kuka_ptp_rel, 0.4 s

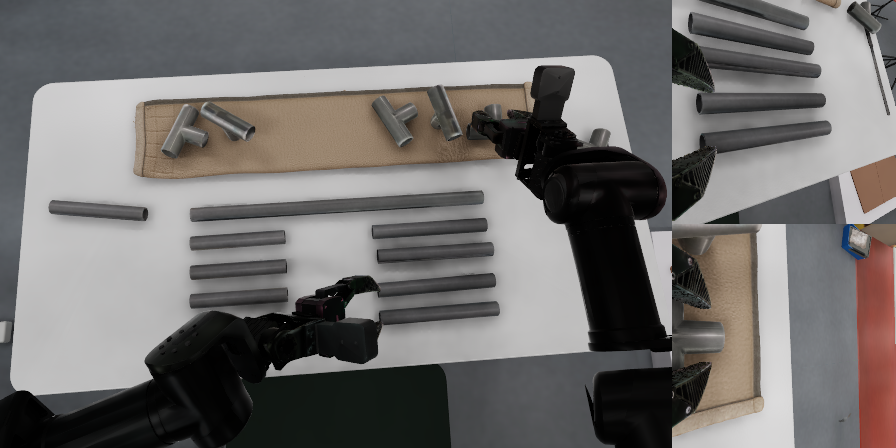R joints -50 -19 23 -49 -34 45 -6, 714 -298 44, 69 1 -72, 0 -100 -1, 51. L joints -34 42 -65 -125 12 45 -26, 348 -52 70, 19 -68 -71, -97 -5 -22, 52. Camera 318 39 842, 22 -3 -97, -2 -100 3

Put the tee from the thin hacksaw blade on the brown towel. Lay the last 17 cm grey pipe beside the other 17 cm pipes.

R: PTP_REL {A1 1.92, A2 -1.97, A3 -1.64, A4 -7.71, A5 -2.26, A6 5.22, A7 -2.66}
R: GRIP(52.2)
L: PTP_REL {A1 -1.49, A2 5.76, A3 2.52, A4 -0.08, A5 -0.23, A6 -0.90, A7 -5.66}
L: GRIP(52.6)
